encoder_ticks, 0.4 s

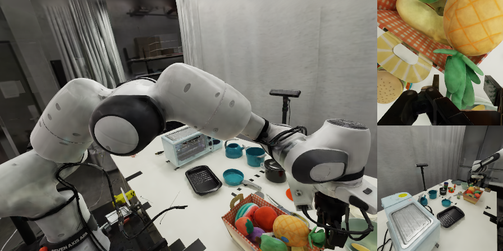R joints -46 54 11 -76 -11 127 24, 580 -450 122, -1 2 -100, 83 56 0, 61. Camera 121 -551 636, 51 80 -33, 80 -58 -16
1523,2659,2174,1186,1928,3498,2319,61

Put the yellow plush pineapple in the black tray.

1522,2658,2172,1177,1923,3517,2304,8
